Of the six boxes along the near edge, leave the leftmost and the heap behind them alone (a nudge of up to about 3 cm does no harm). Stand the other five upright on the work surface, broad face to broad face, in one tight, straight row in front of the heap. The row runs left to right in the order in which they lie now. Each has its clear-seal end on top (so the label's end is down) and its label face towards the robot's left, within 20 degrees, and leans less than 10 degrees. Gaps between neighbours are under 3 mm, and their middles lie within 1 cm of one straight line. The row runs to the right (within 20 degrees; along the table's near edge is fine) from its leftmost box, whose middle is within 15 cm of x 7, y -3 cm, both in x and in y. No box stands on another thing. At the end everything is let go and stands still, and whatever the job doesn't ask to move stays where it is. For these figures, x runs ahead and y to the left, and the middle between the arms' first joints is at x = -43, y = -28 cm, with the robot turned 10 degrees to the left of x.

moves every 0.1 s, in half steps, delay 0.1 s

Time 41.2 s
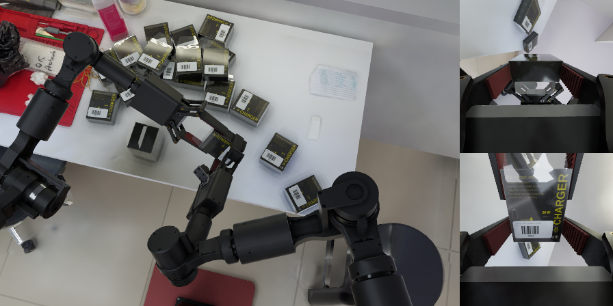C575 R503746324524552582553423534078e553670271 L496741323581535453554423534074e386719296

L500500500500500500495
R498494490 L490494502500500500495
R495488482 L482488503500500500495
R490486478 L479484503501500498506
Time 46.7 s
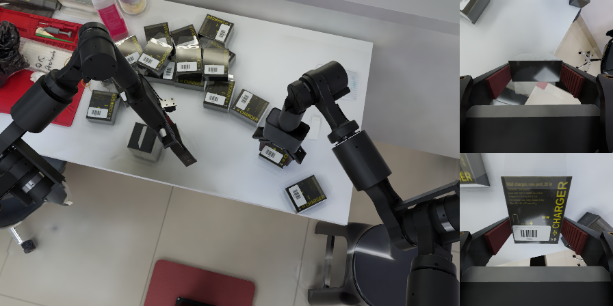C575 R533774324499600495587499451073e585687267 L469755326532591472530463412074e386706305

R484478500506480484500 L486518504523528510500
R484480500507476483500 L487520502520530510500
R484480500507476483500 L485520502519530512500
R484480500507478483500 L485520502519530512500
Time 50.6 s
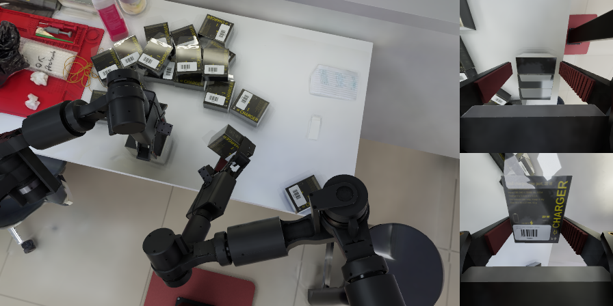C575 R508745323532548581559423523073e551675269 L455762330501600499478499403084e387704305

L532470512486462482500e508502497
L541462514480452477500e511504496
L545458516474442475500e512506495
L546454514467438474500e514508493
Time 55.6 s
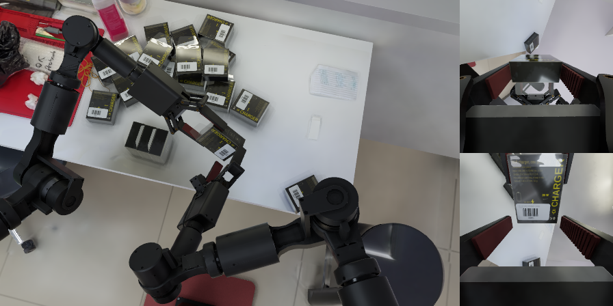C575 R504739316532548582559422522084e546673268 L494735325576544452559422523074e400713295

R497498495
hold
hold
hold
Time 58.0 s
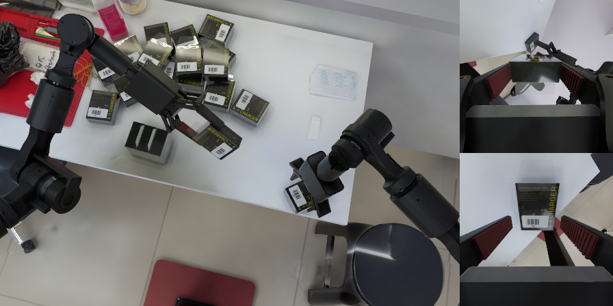C575 R550772297494600497544500410084e619688252 L493734325576544452559422522074e399713296

hold
hold
hold
R503512500 L494510500514508502500
R504522498 L487520499529516504500
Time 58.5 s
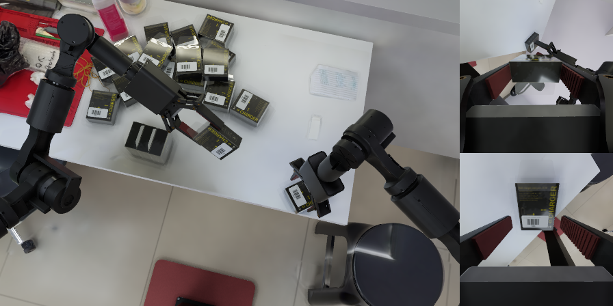C575 R550772297494600497544500410084e619688251 L493735325575545452559422520074e399713296

R503526497 L484520500533520505500
R501526498 L484520500533520505500
R498526499 L484520500530520505500
R498526499 L484520500530522505500
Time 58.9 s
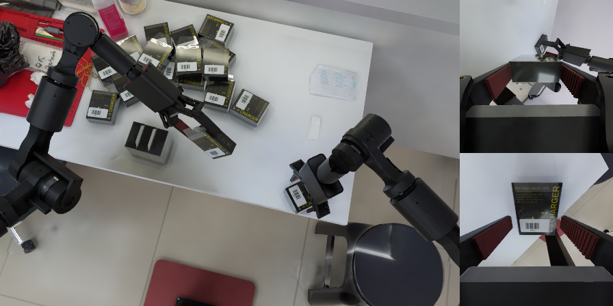C575 R551777297494600498544501410084e620690250 L490740325567558454562422493074e399711297

R498526499 L483520501530522505500
R501526498 L484520500529524507500e492490509
R501520498500500500495 L484520500527524505500e494490510
R498514499500500500495 L483520501527524505500
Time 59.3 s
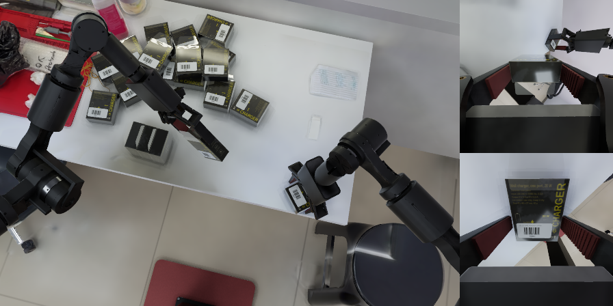C575 R551782297493600498544501410084e619692249 L486744325557570457561429465074e399709299

R498508499500500500495 L483520501527526505500
R500502500500500500491 L483522501526526507500
R500488500500500500491 L484520500526526507500
R500476500500500500491 L484520500526528507500
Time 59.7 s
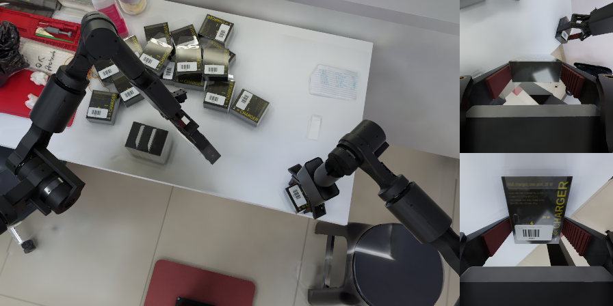C575 R551783296494600498544501410075e619693249 L482748326546580463555441441074e399708299

R500472500500500500491 L484520500526528507500
R499472502500500500495 L483520501523528507500e493496505
R495476503500498500495 L484520500523528507500e492494506
R489476506500498500495 L480522501523528510500
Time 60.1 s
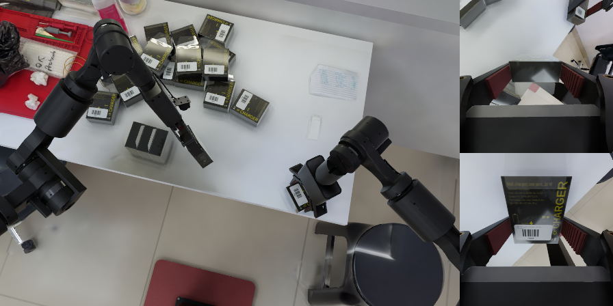C575 R551778296494600497544500410073e619691250 L479752325535589470541456420074e400706299

R484480510501494498506 L483520501522530509500
R479484511503490497500 L483520501522530509500
R478484510501484496500 L483520501520530510500
R478486510501482496500 L484520500518530510500
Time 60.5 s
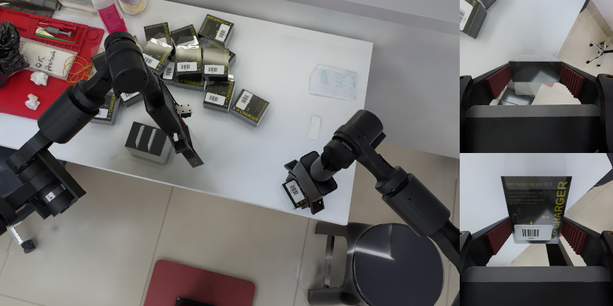C575 R547774298495600498550500413073e616690253 L475756326524595479524473407074e400706299

R477486511502482494500 L484520500518530510500
R477488511504480493500 L483520501519532512500e493496505
R477488511504482493500 L483520501519532512500e492494506
R477488511502482494500 L482518503516532512500
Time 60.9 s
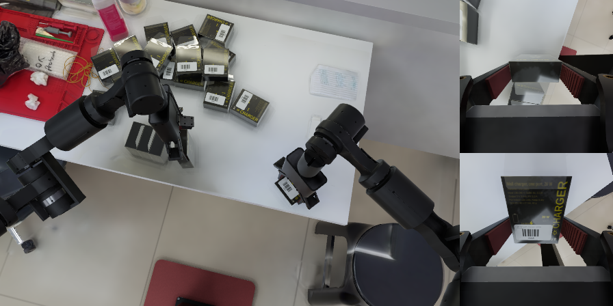C575 R543771300500600499561499421073e609689258 L472761325512599487502487401074e400705299

R475488510502480494500 L482518503516532512500
R477490511504480493500 L482520503516532512500
R477490511504480493500 L482520503511522509500
R475490510504482493500 L482520503508514507500
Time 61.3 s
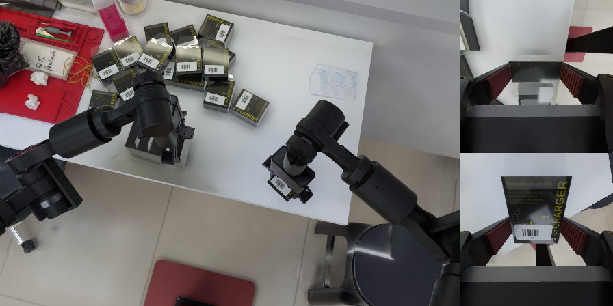C575 R538769302505600502572498431073e602688262 L468765327502600497480498402074e400706299

R477490511504482490500 L485516502503508503500
R477490511504480490500 L486512504e481500510
R475488510505480491500 L485508505e479498511
R477488511505482491500 L485506505
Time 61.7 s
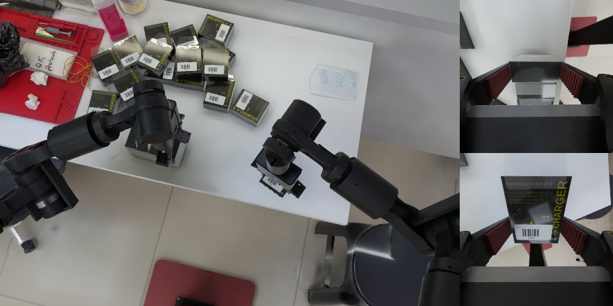C575 R534767305512599506581494442073e594686265 L465768327500600499475499403074e397707299

R477490511504482490500 L483504504
R477490511504480490500 L483502504
R477490511504480490500 L489508504
R477490511506482490500 L495514503
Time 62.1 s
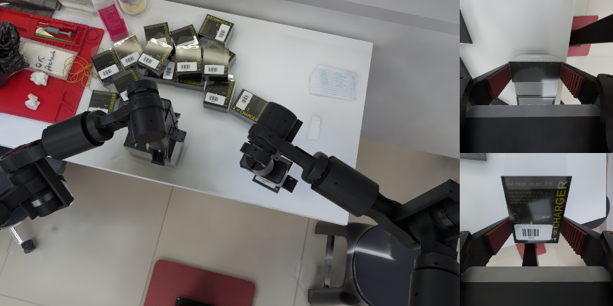C575 R529765307518598511588489454073e587684268 L462769328500600499475500403074e394708300

R475490510506482490500 L497510500500500500514
R477490511505482488500 L500504500500500500512
R486492507504490493500 L500504500500500500510
R488492505502490494500
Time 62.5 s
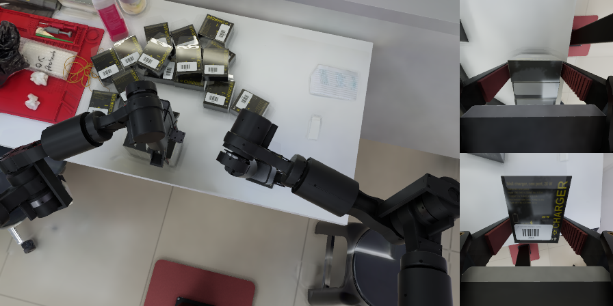C575 R525763309523596517592484465073e579682270 L462770328500600499475499403082e393709299

R485492508504486493500
R485492508504488493500
R483490507504488490500 L500488500
R481486510506486487500 L500476500
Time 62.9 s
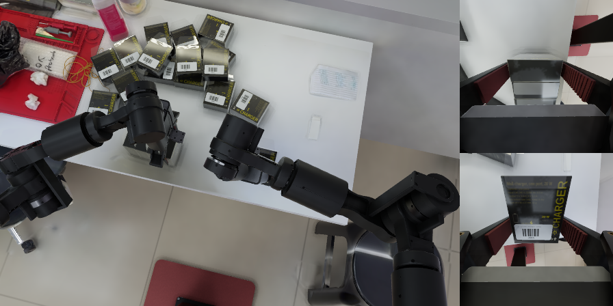C575 R522762311527594521594479472073e575680270 L461770328500600499475499403084e394709300

R478484510508482488500 L499474502
R478484510508482488500 L502472501
R479484511506484487500 L500472500
R477482511506484487500 L501472498
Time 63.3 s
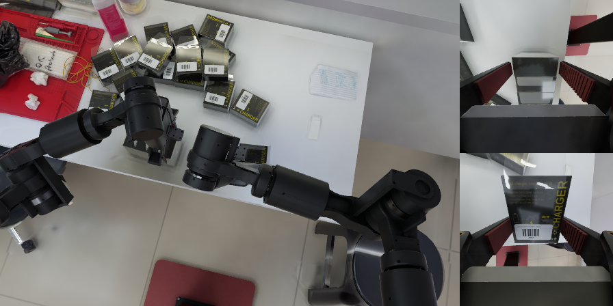C575 R518759313532590530594472483073e568678271 L461765328500600499475499403084e394707301

R486490507504490493500 L502484501
R494498500 L502494501e499490507
hold
hold
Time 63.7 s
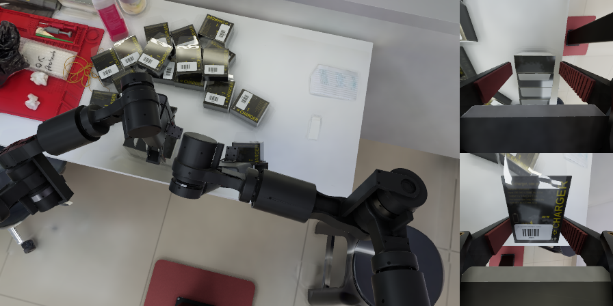C575 R516757314534588533594468488073e563677271 L461762328500600499475499403084e395705302

hold
hold
R499494502503496497500 L501490498
R495488503504492493500 L503478500
R492486506505492491500 L504476501489486498500
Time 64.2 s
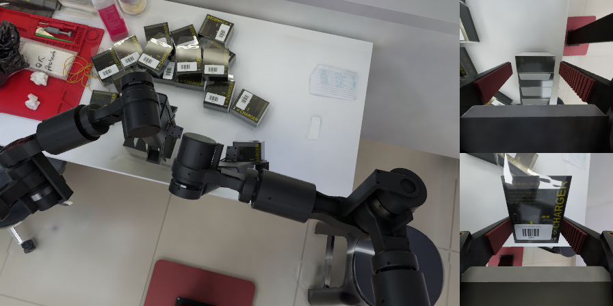C575 R516756314535587535593466489073e563676271 L461761328500600499475499403084e395704302

R489488506505490491500 L504478501480474496500
R488490505504490493500 L504478501477472493500
R488492505505490494500 L506480500477472493500
R486494507507490492500 L506480500478472494500
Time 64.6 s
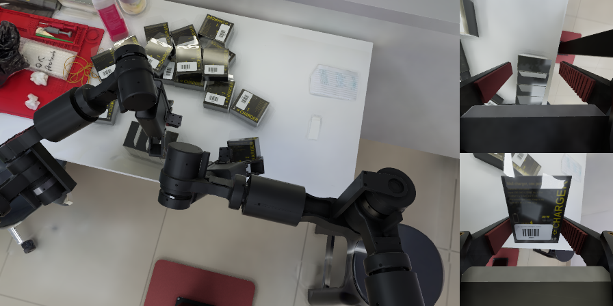C575 R514754315538583540592461494073e558675271 L463756328505599486492486401084e396700304

R486496507505490491500 L507480501477472496500
R483496507505490491500 L507482501477470496500
R485494508505492491500 L509482502477470496500
R485496505504490493500 L509482502478472494500
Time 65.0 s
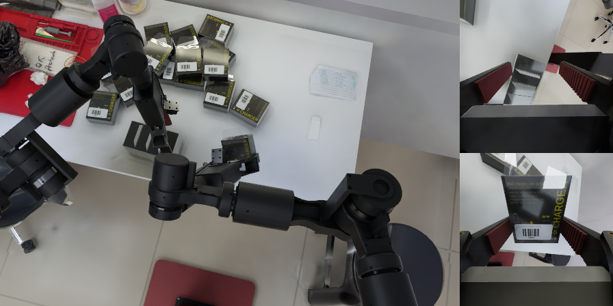C575 R511753317540579546589455499073e554674270 L464752327512595471513470406084e396697306

R483496507505490494500 L509482502478472494500
R485496508507490492500 L509484502477472496500
R485496508505490491500 L509484502476470497500
R485498508505490491500 L509484502479470497500
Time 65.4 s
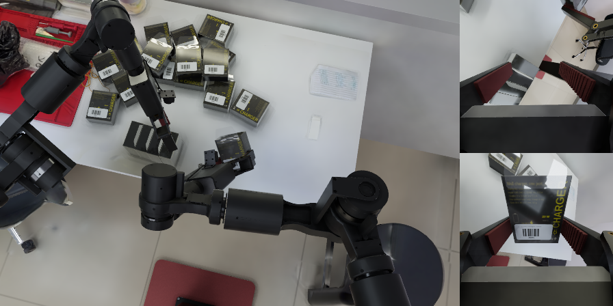C575 R508752318541575552587450504073e550674270 L465749327523588459532454417084e395695308

R483498507507492492500 L510484504479472497500
R485498505507492492500 L510484504477472496500
R486496507505490491500 L509484502477470496500
R485496508505490491500 L509486502479470497500
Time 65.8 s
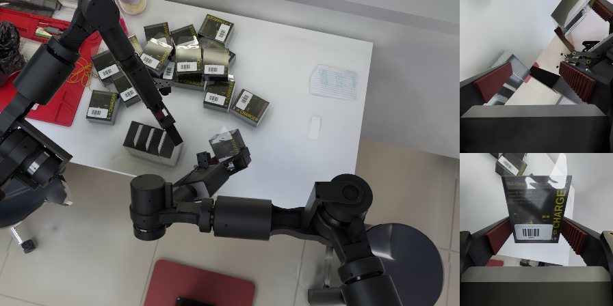C575 R505752320542570558583445507073e546674268 L468745328534580452547441435084e393694310

R483496507507490492500 L510488504477472499500
R485496505507490492500 L510488504476472497500
R486496507507490492500 L510488504477472496500
R485496508505490491500 L509488505477472496500
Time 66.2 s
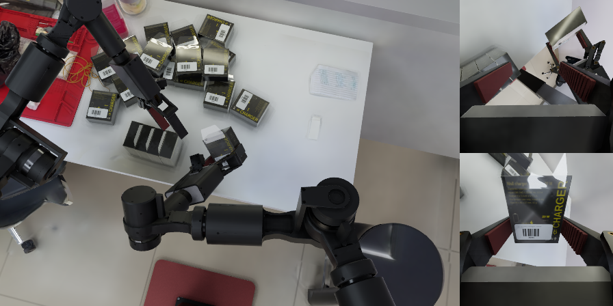C575 R503751321541565564579439510073e542674267 L470742328547571447559431458084e389697310

R485494508505490491500 L509488505477472496500
R482490508509488489500 L512484505477474496500
R478486510512484486500 L516482506477474496500
R476484509512482486500 L519480506479474497500
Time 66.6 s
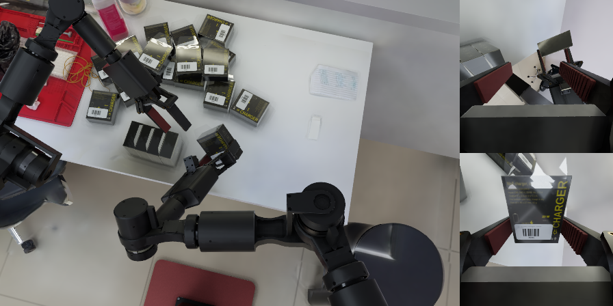C575 R499749323540558571573433513073e539674266 L473739329559560447563424484084e384702309

R478484510512482486500 L517480505479474497500
R478484510513482485500 L517480505477474496500
R477484511513482485500 L517482507477474496500
R486490507507490492500 L510490504487486497500
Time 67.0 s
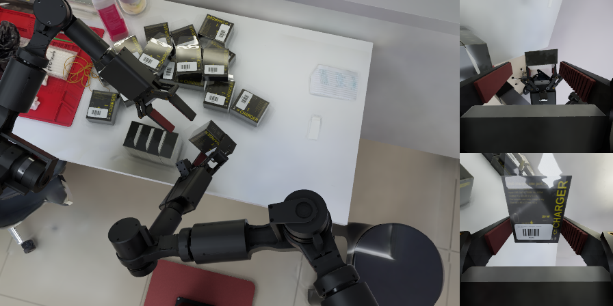C575 R495746326536547580563424516073e535674264 L477735331571551451563423511084e381708306

R494496500e503510500 Le507508492
Re506510500 Le508504497
hold
hold
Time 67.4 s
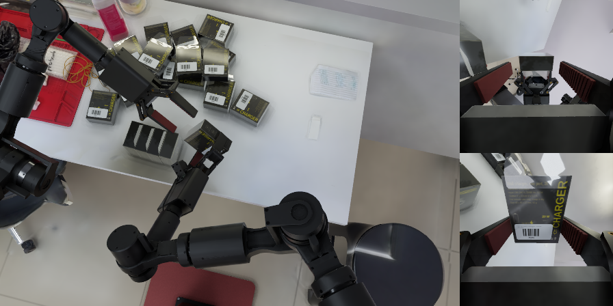C575 R493745326535545583561423516073e534674264 L478735332574548452561423517084e381710304

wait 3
L507504495
L515510492
L519512490
L518512489
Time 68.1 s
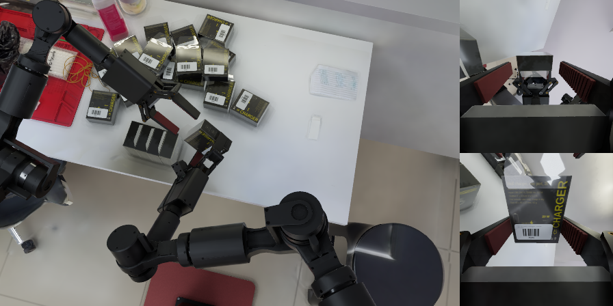C575 R493745326534545583561423516073e534674264 L480735330574547452561422516084e382711304

L518512489
L518512489
Re507514501 L516512488
Re508516499 L516512488
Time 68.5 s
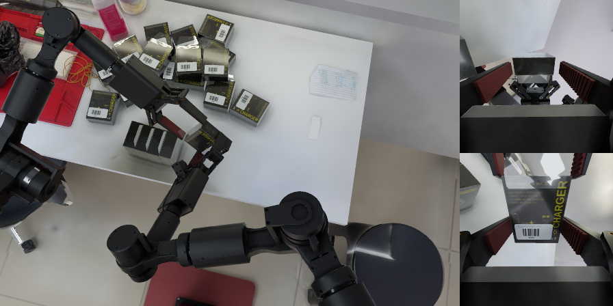C575 R493745326534544583561423516073e534675264 L483737328574547452561422516084e384712302

L516512488
L518512489
L512510492500500500495
L508506494500500500495
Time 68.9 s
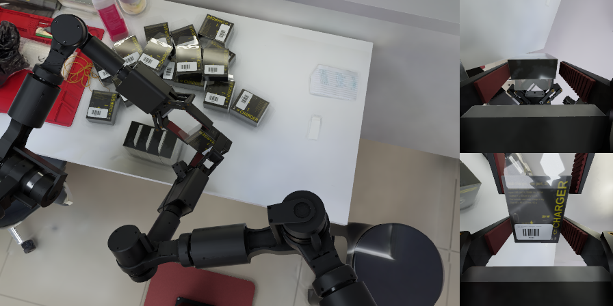C575 R493745326535545582561423516073e535676264 L487739326574547452561422516084e385714300

L503504497500500500495
L501502498500500500491
R501500498500500500514 L500500500500500500491
R501500498500500500513 L500500500500500500491
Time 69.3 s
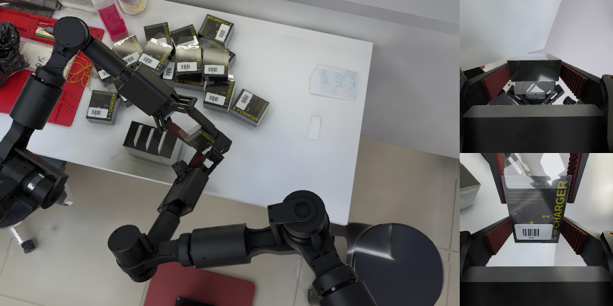C575 R493745326535544583561423516074e535676264 L487740325574547452561422516075e386714300

R500500500500500500511 L500500500500500500491
R500500500500500500505 L500500500500500500495
R494494492 L492494503500500500495
R488488484 L482488508500500500495
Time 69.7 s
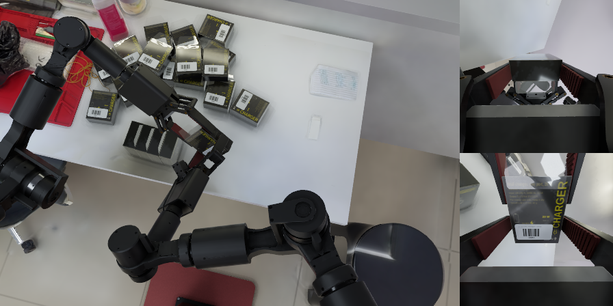C575 R493745326535544583561423516084e535677264 L487740325574547452561422516073e386714300

R486486480e492510493 L479484511500500500506
R485484481e492510493 L478484510
R485486481 L478484510
R485486481 L478486510
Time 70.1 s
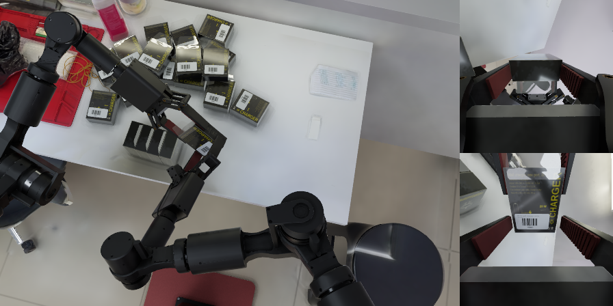C575 R491742322535544582561423516084e533677263 L483738327573548452561422516073e384713301

R486486480 L478486510
R485484481 L481484510
R491490489 L489490506
R497498497 L496496502
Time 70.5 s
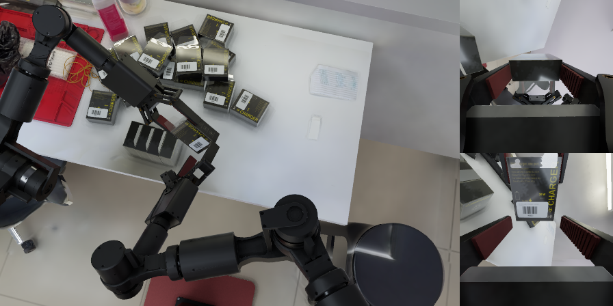C575 R488739319535544583561423516084e531677262 L479735329573548452561422516073e382712303

hold
hold
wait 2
R503500500 L501508498513508503500
R504500498 L500518497526518504500
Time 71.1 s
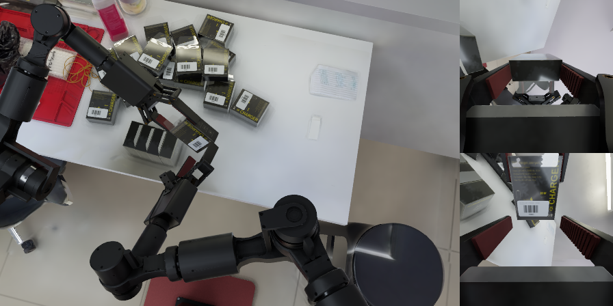C575 R488739318535544583561423516084e530676261 L479735329573549452561422514073e382712303

R507500498 L501520496529522504500
R507500498 L500520494527522505500
R507500498 L500520494527522505500
R507498498 L501520496529522504500
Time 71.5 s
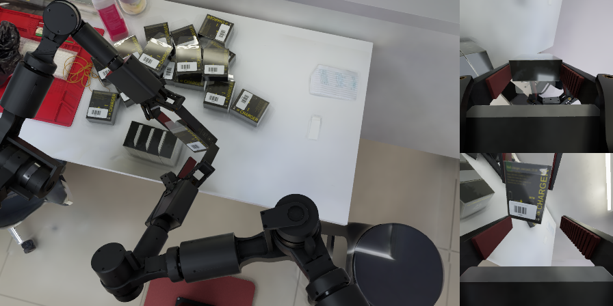C575 R488738318534544583561423516084e531676262 L478739328564561453563424488073e385708305

R507498498 L500520497526522504500
R508500499 L498520496526524504500
R507500501e510510504 L500520494527524505500
R506500500e510512501 L500520494527524505500
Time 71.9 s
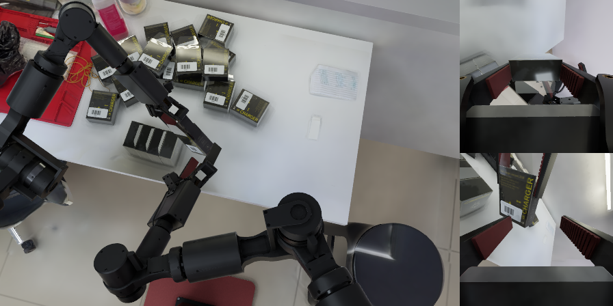C575 R490738318534544583561423516084e532676262 L478743328554571456561430462073e388705305

R507500498 L500520497524526506500
R507500498 L500520497523526504500
R507500498 L498520496523526504500
R508500499 L498522496524526506500
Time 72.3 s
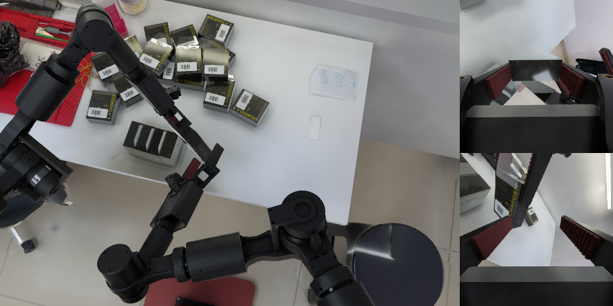C575 R491738317534545583561423516084e534678263 L478748327544581460553441438073e392703305

R508498499 L498520496523526507500
R506498500 L498520496523528507500
R506500500 L498520496522528506500
R507500498 L498520496522528506500
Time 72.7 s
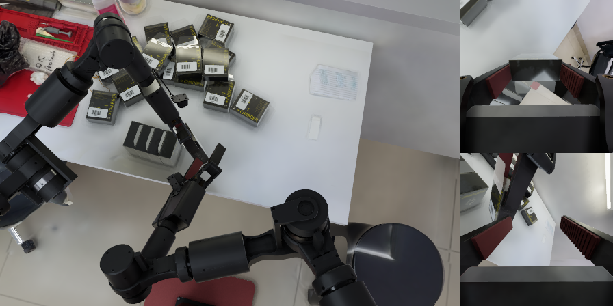C575 R492738317534544583561423516084e535678263 L477752326532589467540456420073e395702304

R507500498 L498520496520528507500
R507500498 L498520496520528507500
R508498499 L497518497520528507500
R508498499 L497520497519530509500
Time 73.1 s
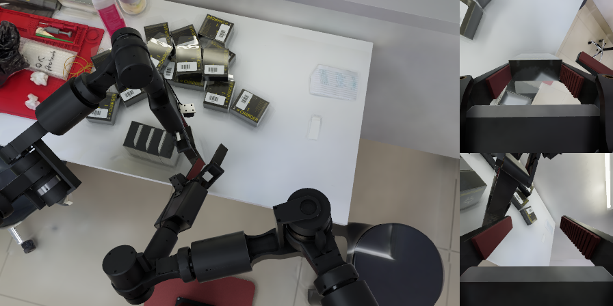C575 R493738317534544583561423516084e536678264 L477756326522595476523471407073e398701303

R506498500e510510501 L497520497519530509500
R506500500e510510501 L497520497519528509500
R507502498 L494520498518530510500
R507500498 L494520498518530510500
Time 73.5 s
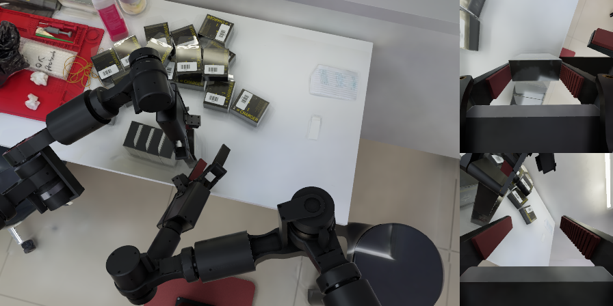C575 R495738317534544583561422516084e537679264 L476760325512598486502486401073e401701302

R507498498 L494520498518530510500
R508498499 L493518499516530512500
R507498501 L490520502513524509500
R506498500 L487522502509516505500
